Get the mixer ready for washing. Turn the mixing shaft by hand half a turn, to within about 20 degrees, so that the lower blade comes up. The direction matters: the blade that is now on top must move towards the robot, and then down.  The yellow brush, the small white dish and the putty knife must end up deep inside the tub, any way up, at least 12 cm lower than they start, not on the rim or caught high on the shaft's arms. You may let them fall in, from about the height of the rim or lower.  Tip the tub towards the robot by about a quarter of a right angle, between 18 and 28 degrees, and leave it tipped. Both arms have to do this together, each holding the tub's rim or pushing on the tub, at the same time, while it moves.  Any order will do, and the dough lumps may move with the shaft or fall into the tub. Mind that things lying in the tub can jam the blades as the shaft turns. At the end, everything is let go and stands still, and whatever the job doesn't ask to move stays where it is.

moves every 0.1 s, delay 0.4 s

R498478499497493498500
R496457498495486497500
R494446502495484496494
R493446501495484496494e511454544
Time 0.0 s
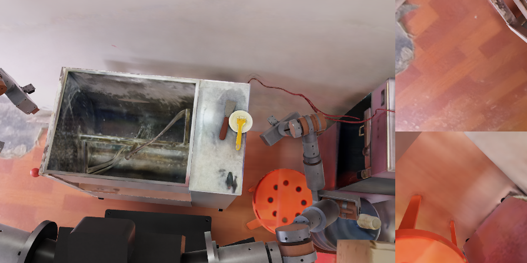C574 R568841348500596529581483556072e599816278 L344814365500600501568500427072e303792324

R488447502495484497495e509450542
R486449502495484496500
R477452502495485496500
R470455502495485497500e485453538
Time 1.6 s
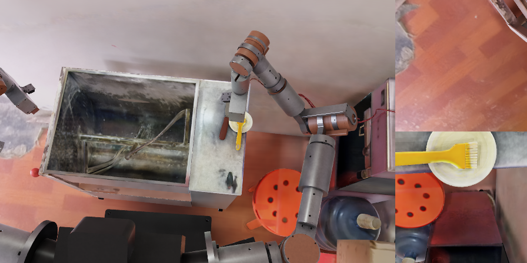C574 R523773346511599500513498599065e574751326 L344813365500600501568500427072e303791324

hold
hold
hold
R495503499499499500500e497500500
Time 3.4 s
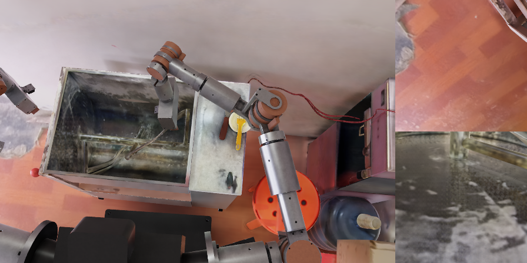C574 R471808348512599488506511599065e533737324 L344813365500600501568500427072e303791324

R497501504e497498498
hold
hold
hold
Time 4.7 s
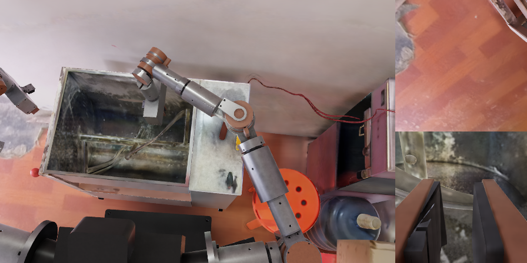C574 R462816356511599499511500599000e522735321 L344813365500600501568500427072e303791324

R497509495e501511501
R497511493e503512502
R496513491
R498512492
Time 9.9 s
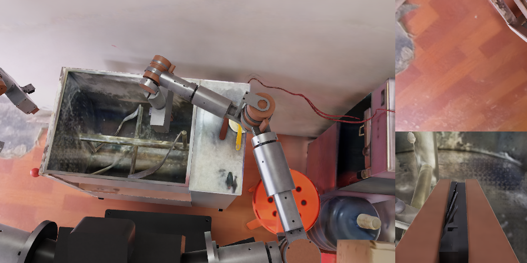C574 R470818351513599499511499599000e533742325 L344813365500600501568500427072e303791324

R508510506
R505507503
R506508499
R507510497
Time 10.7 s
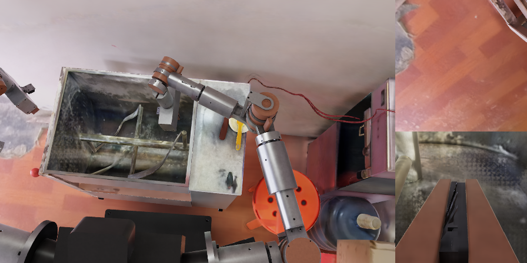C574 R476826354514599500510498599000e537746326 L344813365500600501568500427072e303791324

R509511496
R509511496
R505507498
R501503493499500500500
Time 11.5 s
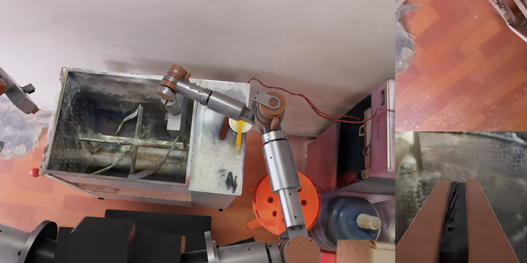C574 R481833351514599500510499599000e543750327 L344813365500600501568500427072e303791324

R499501486499500500500
R499501486498499500500
R499501485
R499501490
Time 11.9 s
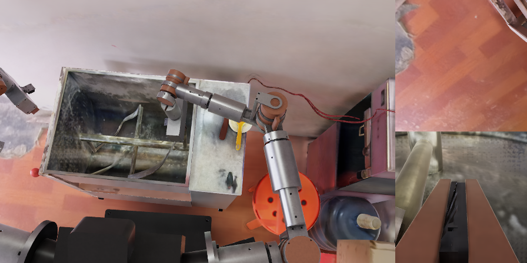C574 R480834345514599498511501599000e545751327 L344813365500600501568500427072e303791324

R499501490499500500500
R499502487498500500500
R499503485
R498503485498500500500
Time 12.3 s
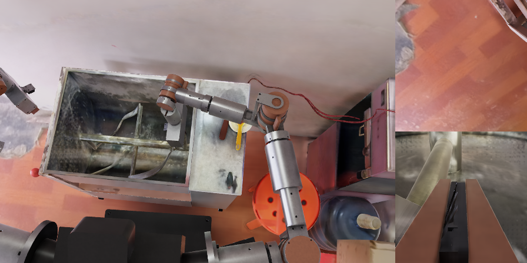C574 R480834341513599497511502599000e545751327 L344813365500600501568500427072e303791324

R498503484497500500500
R499503484
R499503485498500500500
R498503485
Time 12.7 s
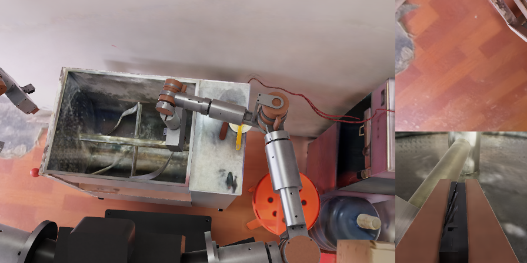C574 R480834335513599495511504599000e546752327 L344813365500600501568500427072e303791324

R499502490
R499504490498500501500
R499507488497500501500
R499508487497500500500
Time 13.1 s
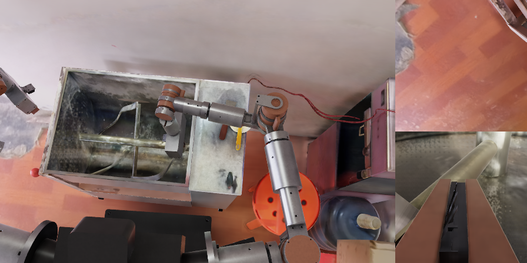C574 R479836330513599492511506599000e546754327 L344813365500600501568500427072e303791324

R499508487497500500500
R499509487
R499509487497500500500
R499508487497500500500
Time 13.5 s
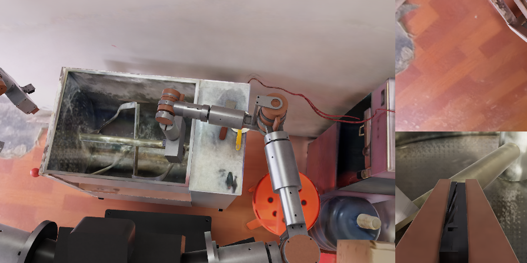C574 R479838325513599489511509599000e546756326 L344813365500600501568500427072e303791324

R499508487
R500506491498500500500
R500507493
R499511492498500500500
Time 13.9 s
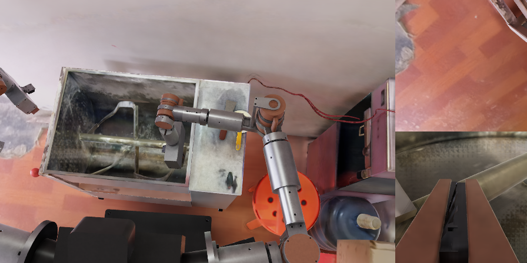C574 R478841320512598486511513599000e545759326 L344813365500600501568500427072e303791324

R499513491497500500500
R499513491
R500512491497500500500
R500512491497500500500
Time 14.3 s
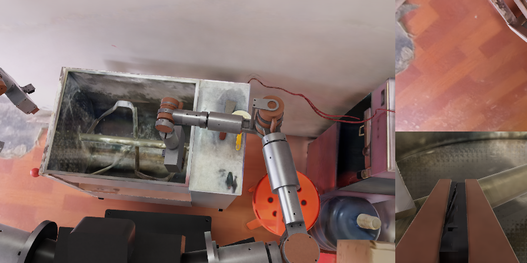C574 R478844317512598483511515598000e545761326 L344813365500600501568500427072e303791324

R500513491497500500500
R500513491
R500508494
R500509496498500500500
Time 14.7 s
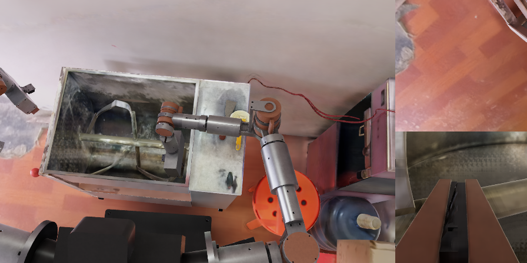C574 R477849313512597479511519597000e545765325 L344813365500600501568500427072e303791324

R500512495
R500511495498500500500
R492486510502501503500
R484463524506501505500
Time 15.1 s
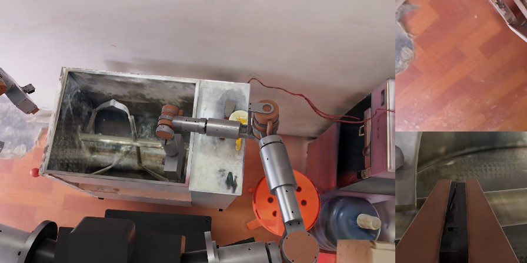C574 R477853311512597477511521597000e544768324 L344813365500600501568500427072e303791324

R475458534509501507500
R471464538510502508500
R470467539511501509500
R469468540511501508500
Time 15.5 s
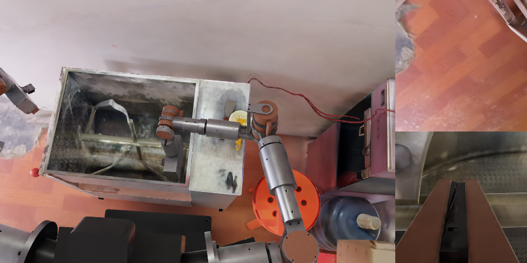C574 R474849314508598479510520597000e544766324 L344813365500600501568500427072e303791324

R469468540510501508500
R469469539510500509500
R471469540509500507500
R472468541508500506500
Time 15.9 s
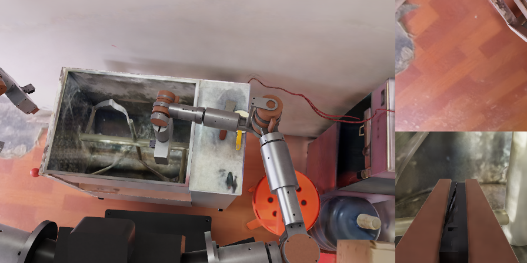C574 R462835330496600494511506599000e541756326 L344813365500600501568500427072e303791324

R474469540509500506500
R477472539510499506500
R485489525506499504500
R492504512
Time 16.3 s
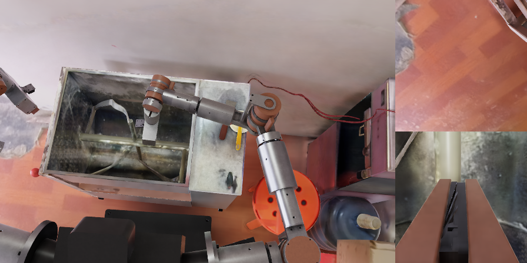C574 R449822347485599508511494599000e536749325 L344813365500600501568500427072e303791324

R494510507501500500500
R494511507
R494511507501500501500
R495511507502500501500
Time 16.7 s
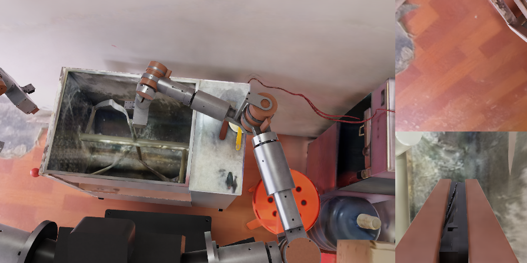C574 R442815359479596517511486598000e532746324 L344813365500600501568500427072e303791324

R495512507
R494511507
R496508504
R497509501
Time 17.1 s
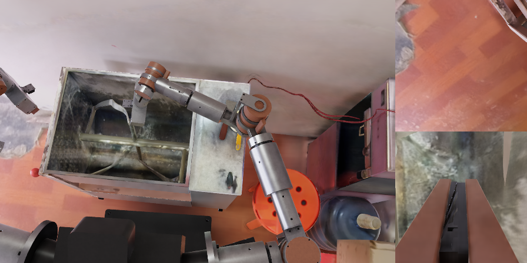C574 R440820362478596519511483598000e529748324 L344813365500600501568500427072e303791324

R496512500
R495514499
R496514499
R496514499
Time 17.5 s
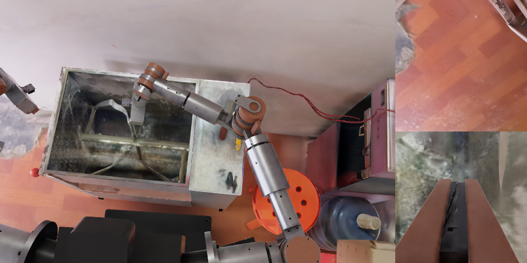C574 R438824364478596519511483598000e526751323 L344813365500600501568500427072e303791324

R496514499
R496514498
R497510499
R498504493
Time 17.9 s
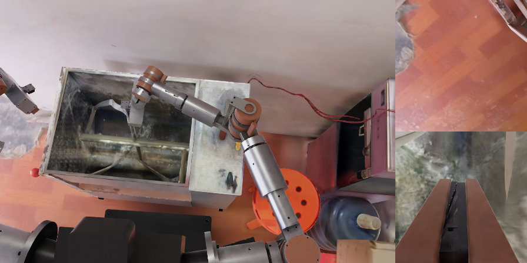C574 R436829364478596519511483598000e524754322 L344813365500600501568500427072e303791324

R498499488499500500500
R499498486498500501500
R499498486497500501500
R499499486
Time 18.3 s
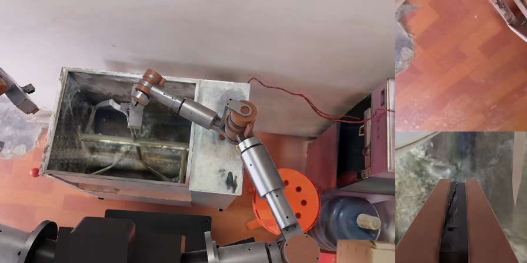C574 R435833363478596520511483598000e523756321 L344813365500600501568500427072e303791324

R498499486498500500500
R498498486e501506500
R499498486497499500500e502507500
R499500490
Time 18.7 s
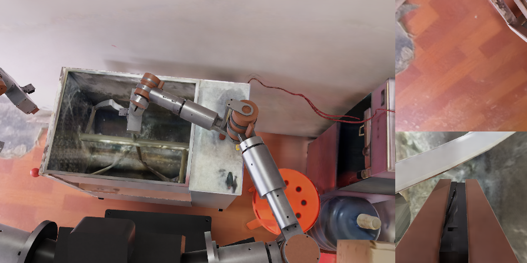C574 R434833357477596517511485598000e524756321 L344813365500600501568500427072e303791324

R499501490
R499500486499500500500
R498500484498500500500
R498501484
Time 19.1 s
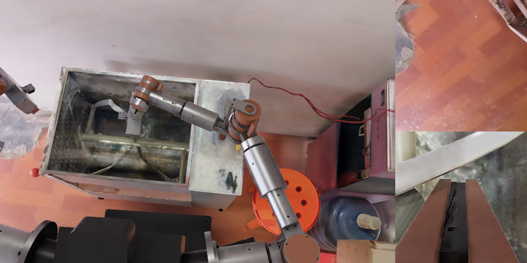C574 R434831354477596514512488599000e525757322 L344813365500600501568500427072e303791324

R499501485498499500500
R499500485
R498500485498500500500
R498500484497500500500
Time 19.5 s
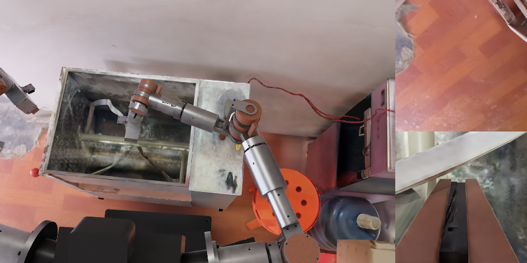C574 R433831348477596513513490599000e525758322 L344813365500600501568500427072e303791324

R499500490
R499502490
R498503487499499500500
R498504484498499500500
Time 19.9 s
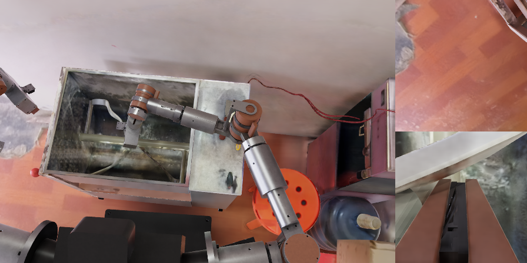C574 R433832342477597510513493599000e526758322 L344813365500600501568500427072e303791324

R499504484498500501500
R498504484498500501500
R499505485498500500500
R498504485498499500500
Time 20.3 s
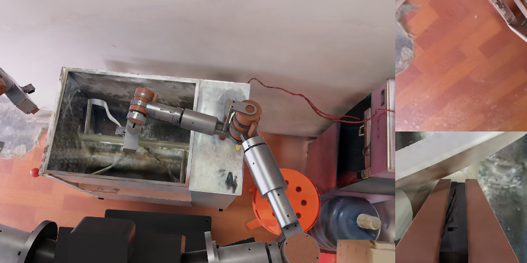C574 R432832338477597508513495599000e526759322 L344813365500600501568500427072e303791324

R498504485498499500500
R499503490
R499504490e499509498
R499506487e499510498
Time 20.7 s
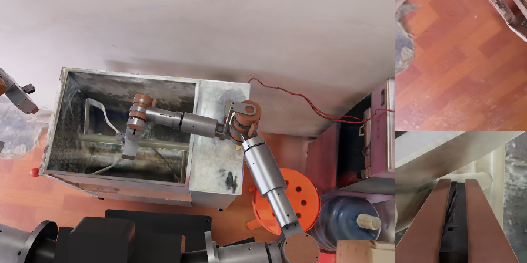C574 R431834332476597506513497599000e526761321 L344813365500600501568500427072e303791324

R498507485
R498506488
R507483501498506499500
R517461513497512499500
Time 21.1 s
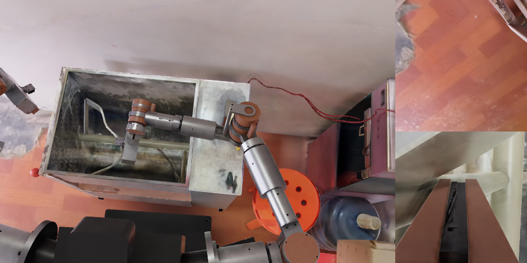C574 R431836327476597505513498599000e526763321 L344813365500600501568500427072e303791324

R524454519499515499514
R529455518499516498507
R534458513498515499505
R539462510498515499505
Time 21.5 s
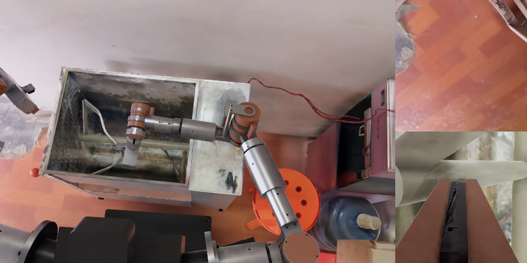C574 R434830325478597503520501598000e528761322 L344813365500600501568500427072e303791324

R543465509499516498511
R542464508499516498508
R542464508498515499511
R542464508498515499509
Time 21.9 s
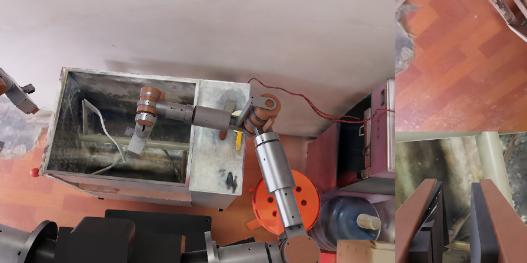C574 R448813331481598505542503590012e538750326 L344813365500600501568500427072e303791324

R542464508498516498511
R542464508499516498509
R542464508499516499511
R542464508498516499509
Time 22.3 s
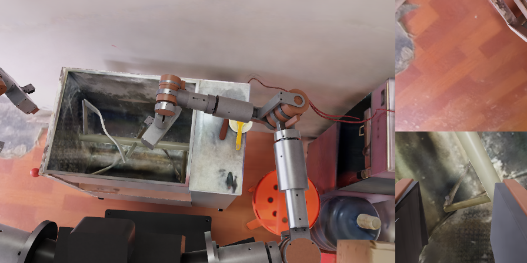C574 R466798333485599506563504578029e552741327 L344813365500600501568500427072e303791324

R524479505499509499500
R506494503
hold
hold
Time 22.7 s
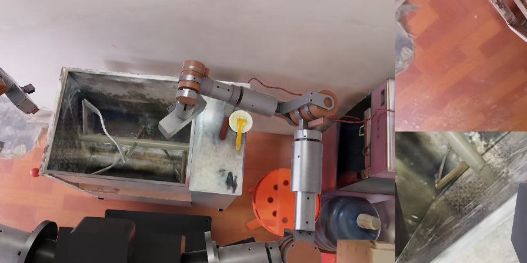C574 R484783336490599506580505560045e563734326 L344813365500600501568500427072e303791324

hold
R505503500500502500500e505501500
R518511502499509499500e517504498
R535521504498517498500e532507495
R550530503498522498500e545509491
R559536498497526497500e553511487
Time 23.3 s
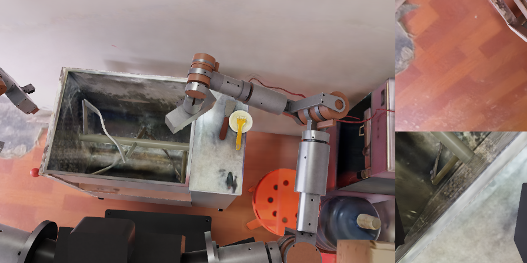C574 R486781336490599507581504558046e570732325 L344813365500600501568500427072e303791324

R563538491496528497500e554511483
R561537485496527497500e552511479
R554532482496524497500e545509479
R542525483496518498500e534507482
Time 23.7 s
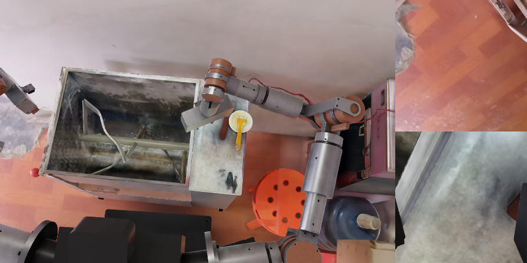C574 R505793337495600507596503529046e583735322 L344813365500600501568500427072e303791324

R525515488497511499500e521504488
R510506495499504499500e508501495
R502501500
hold
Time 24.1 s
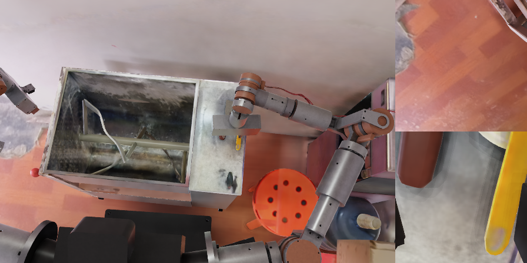C574 R527806330500600502600501495046e600738315 L344813365500600501568500427072e303791324

hold
hold
R500504499500503500500
R500508498500506500500
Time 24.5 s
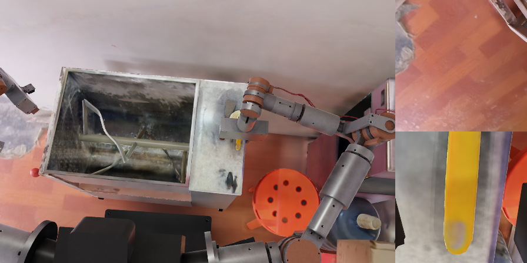C574 R530808329500600501600500491046e605739313 L344813365500600501568500427072e303791324

R500511498500504500500
R500514499
R500515499
R500514499
R500508500500500500460
R501503500500500500460
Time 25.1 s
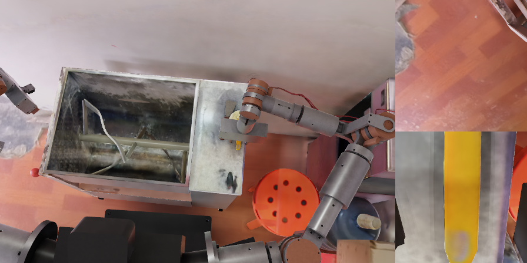C574 R529812329500600501599500485046e605741313 L344813365500600501568500427072e303791324

R500500500500500500473
R500500500500500500486
R500500500500500500486
R500500500500500500486
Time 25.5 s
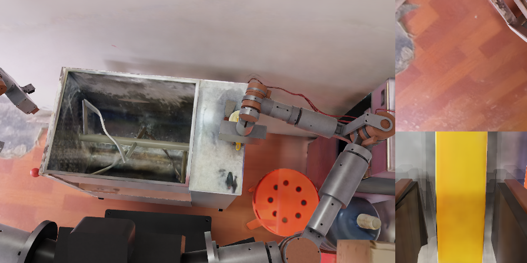C574 R529815329500600501599500485015e605742313 L344813365500600501568500427072e303791324

R493478501
R486457503
R469455507
R458462508
R453466508
R453467508
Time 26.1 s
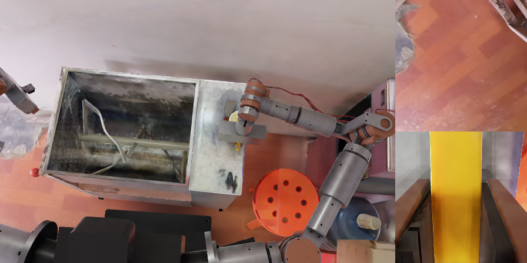C574 R527808328501600500599499486014e600739315 L344813365500600501568500427072e303791324

R453467507
R453467507
R452467507
R452467508
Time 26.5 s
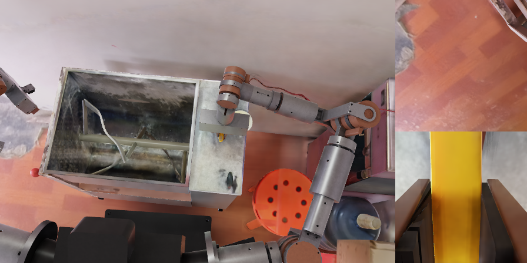C574 R509793332501600501599499485014e584731321 L344813365500600501568500427072e303791324

R472481504
R492494500
hold
hold
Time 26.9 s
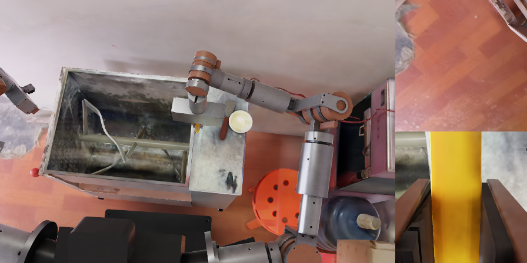C574 R490779336501600501599499485014e566725324 L344813365500600501568500427072e303791324

hold
R493509505e494505502
R478531516498501501490e481517504
R465557525e468529506
R462572528e461536505
R468570523500499499490e464534502
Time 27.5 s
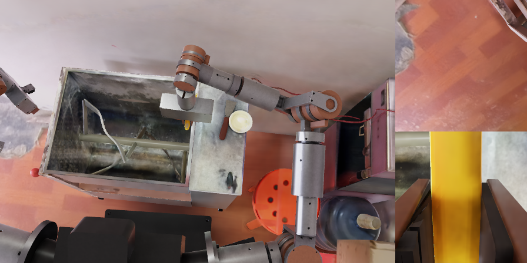C574 R486778337500600501599500485014e558725325 L344813365500600501568500427072e303791324

R480548513501499498490e475524500
R492520504e489510500
R498504500
hold
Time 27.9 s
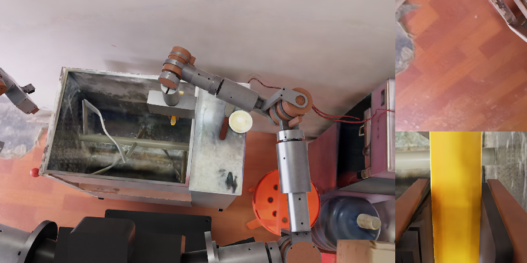C574 R472804348499600500599501485014e548734326 L344813365500600501568500427072e303791324

hold
hold
R500500500500500500533
R500500500500500500532
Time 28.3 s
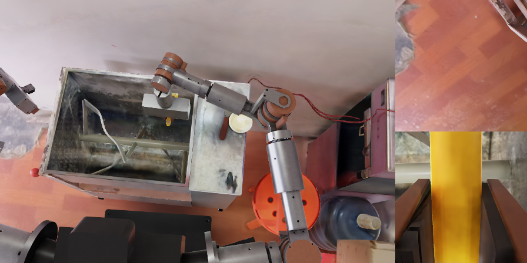C574 R470810349501600501599499485014e543739326 L344813365500600501568500427072e303791324

R500500500500500500520
hold
hold
hold
R506480500
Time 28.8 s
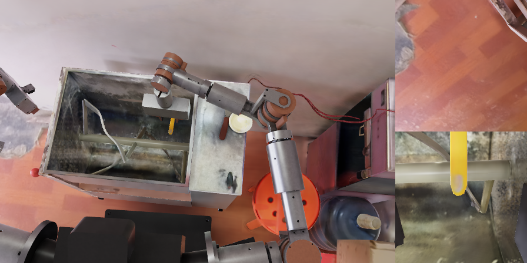C574 R470810349501600501599499485046e543739326 L344813365500600501568500427072e303791324

R513461499501500500500
R524458502504499500500
R532464502506498500500
R537467502507498500500
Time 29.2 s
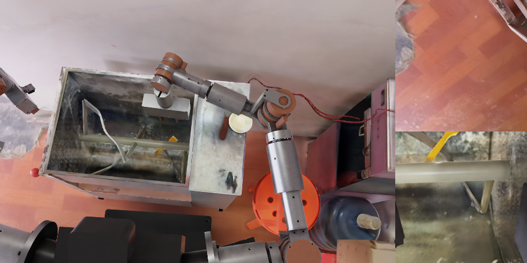C574 R471807349501600500599499485046e545737326 L344813365500600501568500427072e303791324

R539468501507498499500
R523482501504499499500
R507495502
hold
